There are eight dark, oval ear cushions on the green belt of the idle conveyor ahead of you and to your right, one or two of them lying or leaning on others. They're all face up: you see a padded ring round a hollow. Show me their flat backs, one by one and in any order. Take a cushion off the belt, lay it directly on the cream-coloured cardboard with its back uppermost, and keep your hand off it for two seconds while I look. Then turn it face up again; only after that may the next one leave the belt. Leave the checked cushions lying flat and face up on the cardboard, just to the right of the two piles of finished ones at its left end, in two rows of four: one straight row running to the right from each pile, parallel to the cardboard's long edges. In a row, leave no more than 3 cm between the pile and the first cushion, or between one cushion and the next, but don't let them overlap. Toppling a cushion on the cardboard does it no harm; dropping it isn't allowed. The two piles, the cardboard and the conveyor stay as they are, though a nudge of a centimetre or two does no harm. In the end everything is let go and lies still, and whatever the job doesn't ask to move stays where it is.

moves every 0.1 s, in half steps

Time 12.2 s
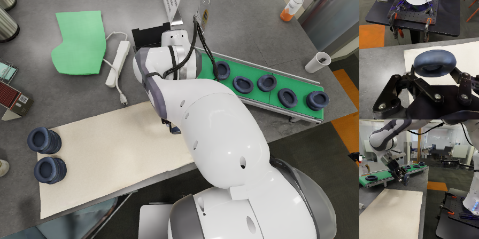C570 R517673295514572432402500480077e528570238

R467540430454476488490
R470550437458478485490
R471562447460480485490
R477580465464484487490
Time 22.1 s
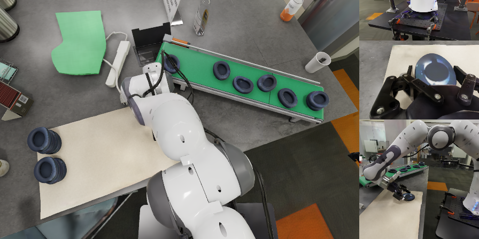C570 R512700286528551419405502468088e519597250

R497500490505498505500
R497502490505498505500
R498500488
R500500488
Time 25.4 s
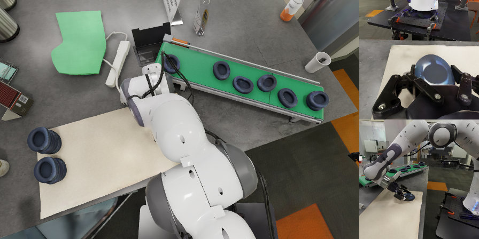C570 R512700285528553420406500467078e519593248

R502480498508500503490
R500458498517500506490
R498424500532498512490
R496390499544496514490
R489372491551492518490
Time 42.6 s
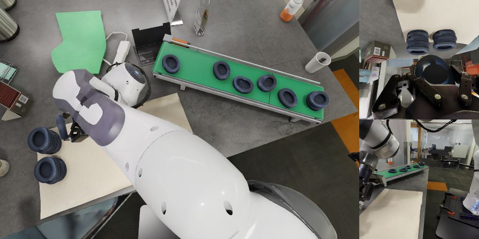C570 R415658293426561473533498406078e526560227

R504498485
R506500487
R509500491
R509498493
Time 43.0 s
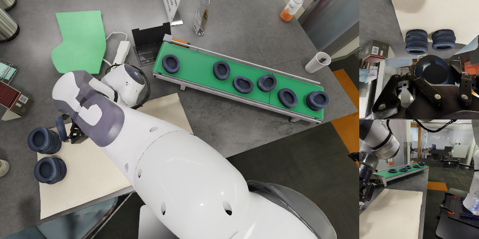C570 R415658292426561472534498406078e526560226

R507496495
R505494495
R504496497
hold
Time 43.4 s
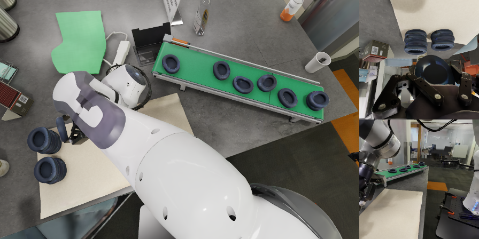C570 R415657291426561472534498406078e526559226

hold
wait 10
R483520506
R469540512
R452562516
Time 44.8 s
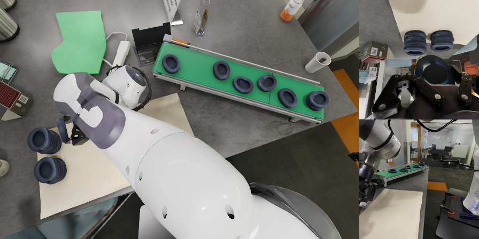C570 R415659291426561472534497406078e525560227

R435578525
R429580528
R429586528
R431588529
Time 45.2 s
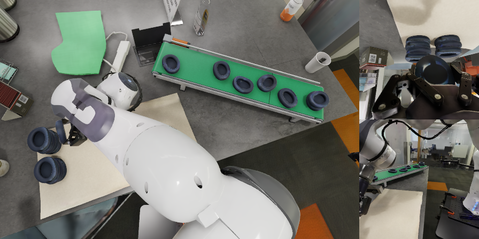C570 R408670292426561471534496406078e521567232

R441576526
R445578523503500504490
R450574521
R458560520503500506490
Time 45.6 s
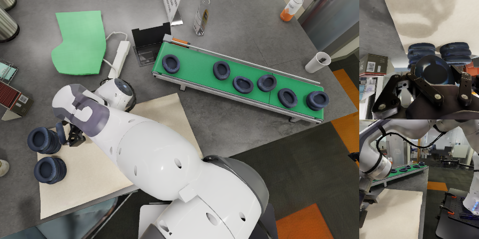C570 R403681293426561471534496406078e516576237

R464556517503502506490
R468550514503502506490
R469546512503502506490
R473536510
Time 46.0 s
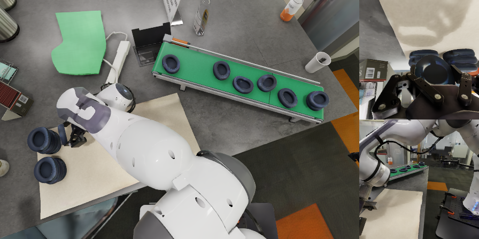C570 R401688294425559471534496406078e515581240

R475532509
R477528509
R477526509
R477528509503500504490
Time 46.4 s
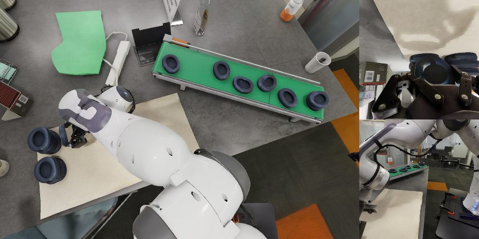C570 R400691294424558471534496406078e514584241

R479528509
R479530509
R481524509
R481516509
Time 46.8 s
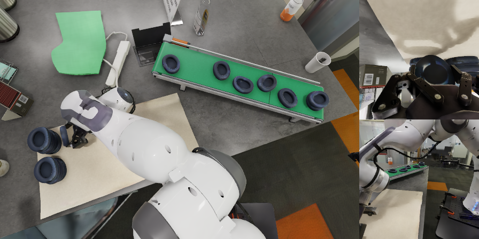C570 R399694294424558470534496406078e513586242

R481510509
R483508506
R483508506
R485508506
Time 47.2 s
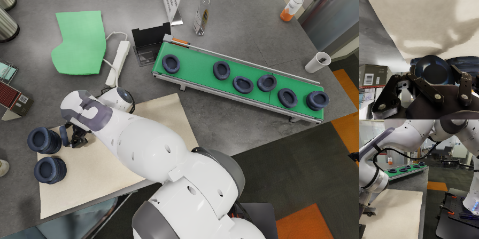C570 R398694294424557471534497406078e513587243

R487508506
R490508503
R494504503
hold
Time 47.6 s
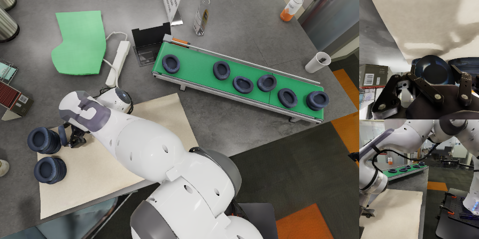C570 R397695294423557471534498406078e512588243

hold
hold
R502502500500500500514
R502502500500500500511
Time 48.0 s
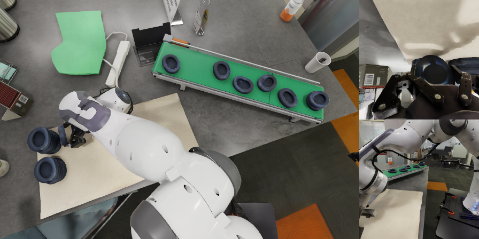C570 R397695295423557471534498406080e512588243

R502502500500500500511
R502500500500500500506
hold
hold
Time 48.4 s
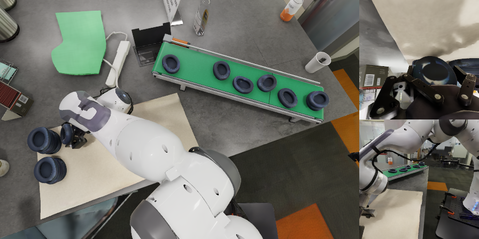C570 R397695295423558472533498406088e512588243

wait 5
R519480506
R538462511
R557430517505500489500
R573406515507498477500
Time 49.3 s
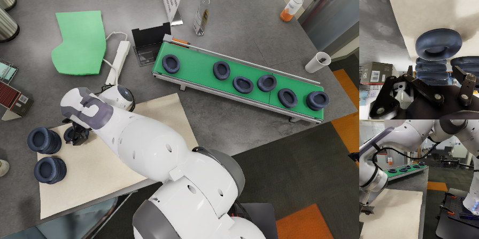C570 R399691299423558474532500405088e513585242

R575394502509498460500
R569392491511498448500
R562398482513498442500
R558406478512500440500
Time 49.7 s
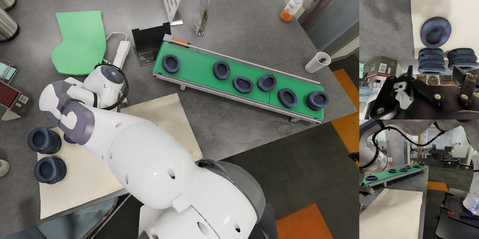C570 R405675302436574479533502406088e514573234

R556426481511500444500
R557442486508502451500
R549468490503504465500
R542488495499504478500
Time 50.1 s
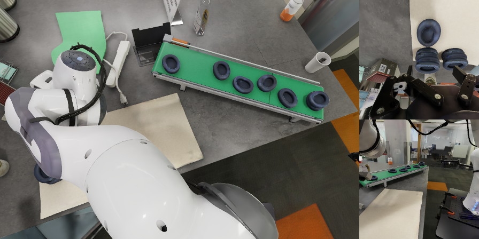C570 R408665301451585484534501406088e512567226

R536502495498504484500
R534508496496502486500
R531508492496502488500
R527506490496502488500
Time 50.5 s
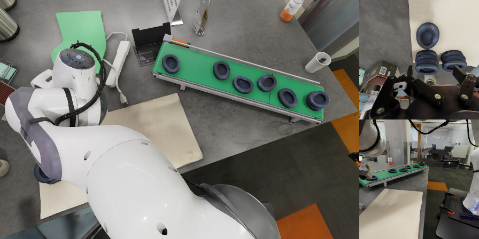C570 R410666301453587483533500406088e512566225

R521502491497502490500
R515498492499502494500
R509496495
R505496495
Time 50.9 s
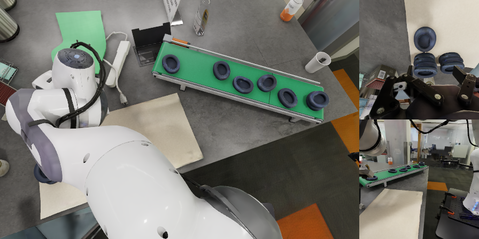C570 R412666300456588483532498405088e513566225

R502498498
hold
hold
hold
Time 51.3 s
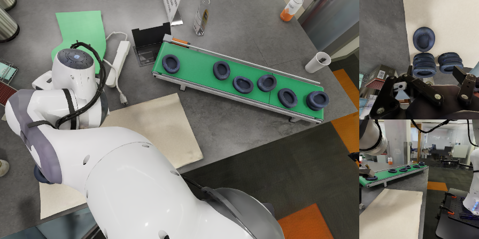C570 R413666300456588483532498405088e513565224

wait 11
R503502510500502500500e501502504
R518504530500512498500e505502505
R542508559499528496500e509502509
R571510594501544494500e518500514
R601514622501560492500e527500519
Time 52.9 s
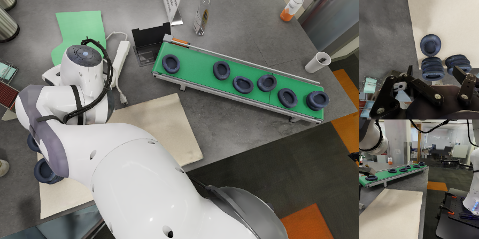C570 R419666309456589491518499402088e514565225

R630516642501574492500e533498522
R655514653499586494500e539496521
R676510656501594496500e543494521
R694504654502598498500e545492518
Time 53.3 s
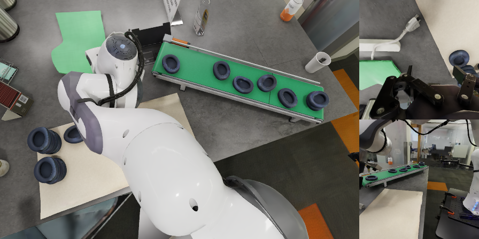C570 R442668335459591512474502403088e519565229

R705498647502600502500e546490516
R713490633505600505500e548488514
R713486617505598509500e550488510
R709482598506592511500e547486506
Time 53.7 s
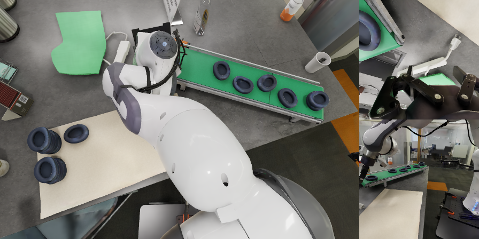C570 R475667358470589535430504429088e526565232

R696478577508586513500e545484502
R677476557508576515500e540484499
R648478539508564513500e536484497
R616484523506548511500e529486494
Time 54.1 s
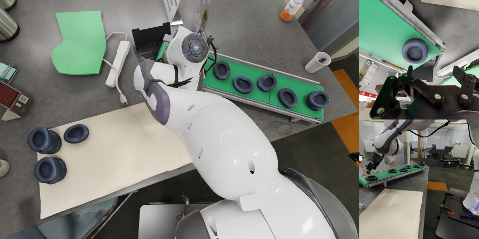C570 R502663370481585550408503461088e531564234

R578488508503532510500e521488493
R542494496501518506500e513490492
R519496489499510504500
R506498487497506504500
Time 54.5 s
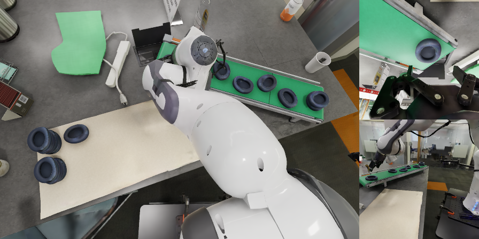C570 R509662372484583553405501470088e533564234

R504500487
R504500487
R504500487
R504500487
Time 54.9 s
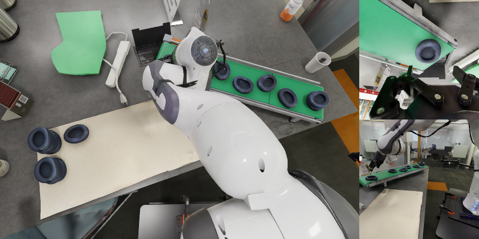C570 R509662372484583553404500471088e533563233

R503500490
R503500494
hold
hold
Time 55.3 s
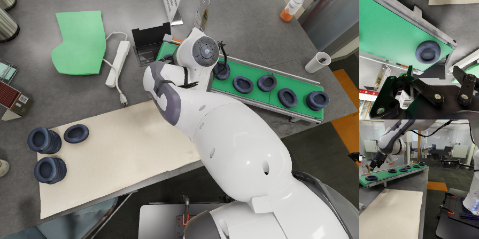C570 R510662371484583553404499472088e533563233

hold
hold
hold
hold
R498522502506500501500
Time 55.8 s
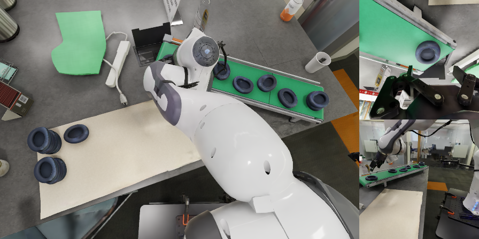C570 R510662370484584553404499471088e534563233

R499542506510502503500
R499564510519502504500
R502580516523504505500
R503584526525504505500
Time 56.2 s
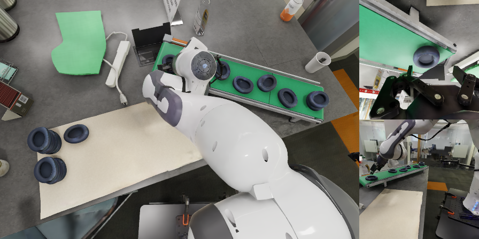C570 R508669370482580558404498472088e536565236

R505580536523504503500
R507556535516504502500
R504540544512502500500
R499524555510502499500
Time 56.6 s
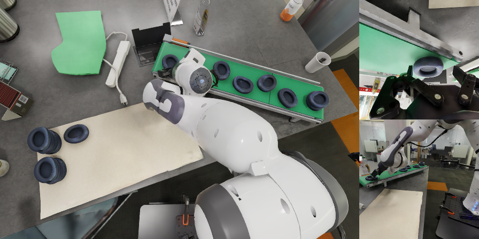C570 R508678372481576562404498473088e538571242

R496518559510502499500
R497518551508502499500
R496522547506502497500
R498522543506502497500
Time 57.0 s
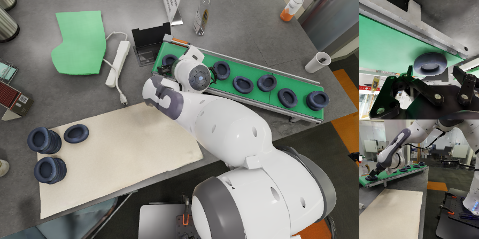C570 R508678376481575563404498473088e538574244

R497522541
R497522539
R497522539
R497522537
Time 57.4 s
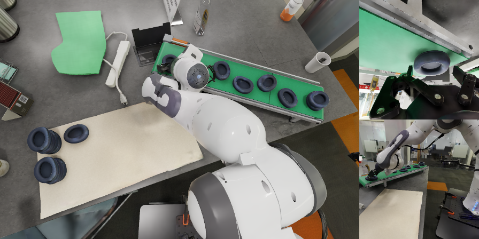C570 R507679379481574564404498473088e537577246

R496520533
R497518527
R499516522
R500516518
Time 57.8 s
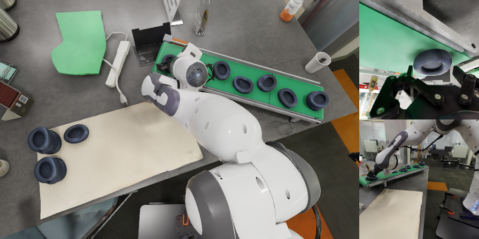C570 R506680381481574564404499473088e536578247

R500516518
R502516516
R500514514
R499510510
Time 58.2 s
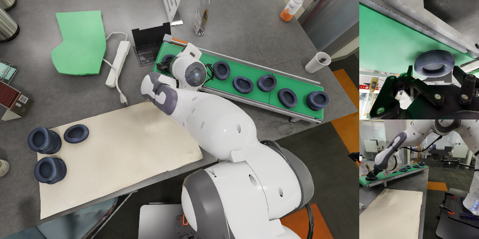C570 R506681383482574565403499474088e535580247

R499504506
hold
R504498501
R504496499
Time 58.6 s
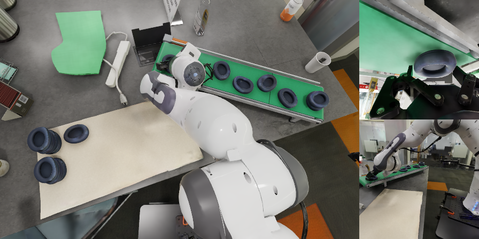C570 R506682384482574565403500474088e534581248

R504498497
R501500496
R501500496
R501500496
R501500496
R501500496
R501500496
R501500496
R501500496
R499500496
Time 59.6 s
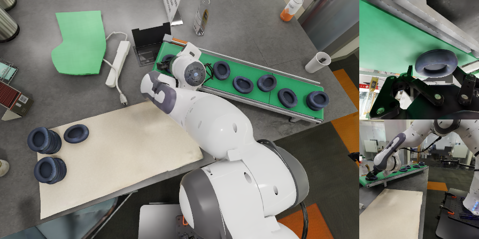C570 R507682384482574565403500474088e534581248

R499500496
R497500494
R497498496
R499498496
R500496498
R502496498
R502496498
R500496498500500500460
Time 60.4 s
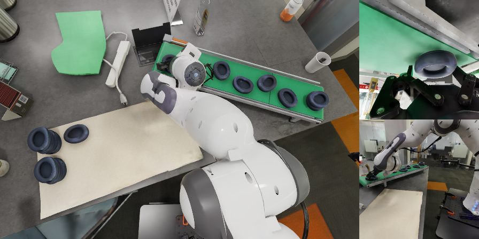C570 R507682383482574565403499474087e534581248

R500498498500500500460
R500498498500500500460
R500500500500500500460
R500500500500500500460
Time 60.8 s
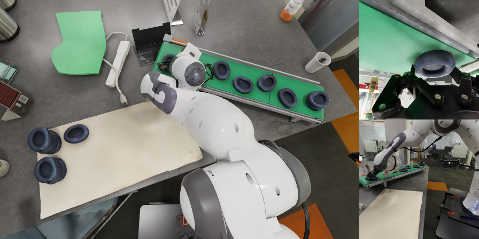C570 R507681383482574565403499474077e534581248

R500500500500500500460
R500500500500500500460
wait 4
R501474496492500497490
R503448490485500496490
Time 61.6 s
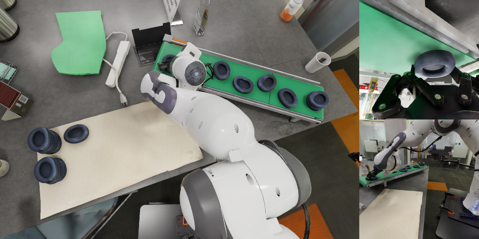C570 R507681383482575563404500473077e534579246

R506418469471500492490
R504394453462502489490
R503408429456502488490
R505432415454504486490
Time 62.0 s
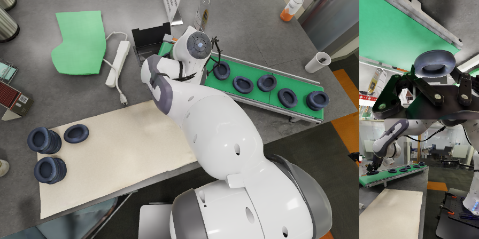C570 R507668376484587547404498470077e530570239

R507466429464504487490
R510486424466506484490
R512496420463504483490
R509498432470504484490
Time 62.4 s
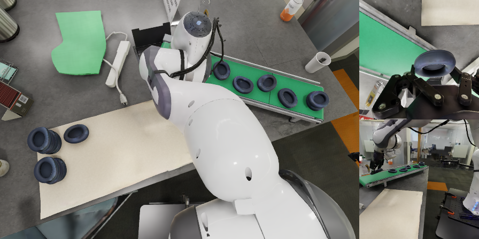C570 R508665363488595528405497470077e529564233

R507492430468504484490
R508492424465504482490
R508490440472504484490
R508490440469504482490
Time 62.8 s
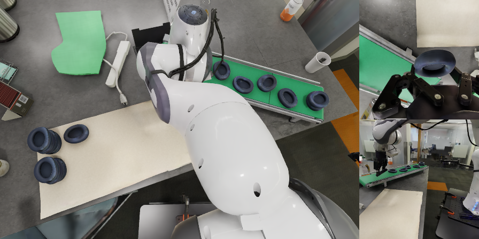C570 R508666350493599510405496469077e529562231

R508494434467504480490
R508496451473504481490
R507500449471504480490
R509504442467504478490
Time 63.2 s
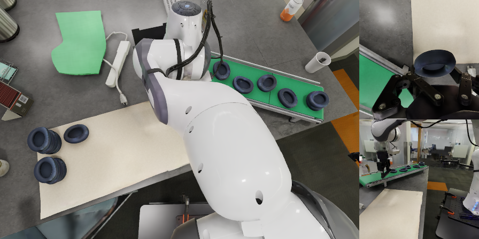C570 R509666337498600491405495468077e529562230

R508504455473504479490
R506510455473504479490
R506520451469502476490
R505520463473502477490
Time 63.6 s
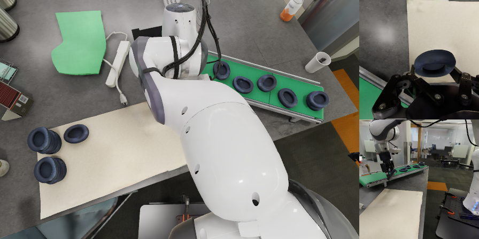C570 R510667324503596472405494468077e528563231

R505524461473502475490
R506528455470502474490
R505524463475502475490
R505526459473502475490
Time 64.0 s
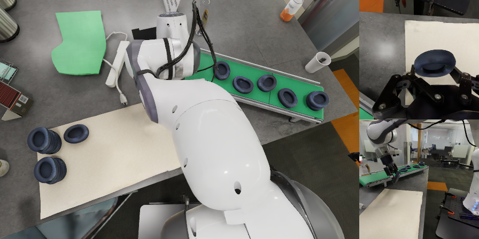C570 R511670313509589456405493468077e526566233

R504526453470500474490
R505522465475500475490
R505526461472500473490
R506528453470498472490
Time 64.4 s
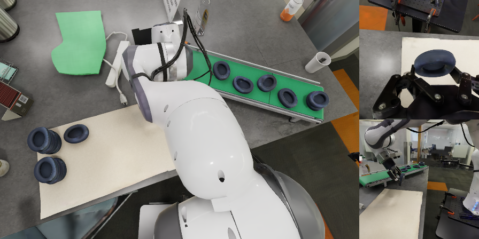C570 R511672301514579441406493468077e524569236

R505526463474498473490
R505528459474498473490
R504528453470498472490
R505526463476498473490
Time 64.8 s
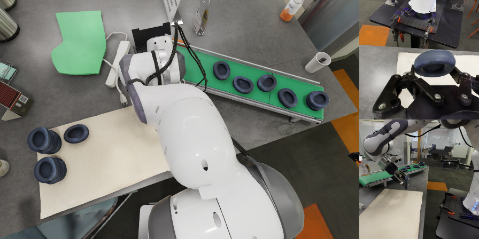C570 R512674290520566427406493468077e521574239

R505540465474498473490
R505554465472496471490
R505574475470496472490
R504592487472496471490
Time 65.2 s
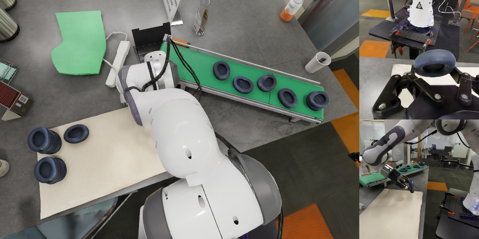C570 R512680280525550417406493468077e519582242

R503598506478496475490
R502596518485498478490
R502572528493498481490
R500546530500500484490
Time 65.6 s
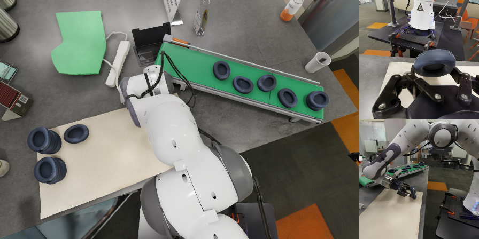C570 R513691278528539413406494467077e516594248

R498526533504500485514
R496514531506500487511
R495510527506500487511
R497512523506500487506
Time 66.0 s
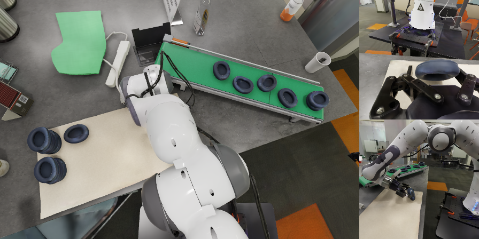C570 R513692279529539412406495467088e516598249

R499516520506500487500
R498518518505500489500
R500512516503498494500
R500506514
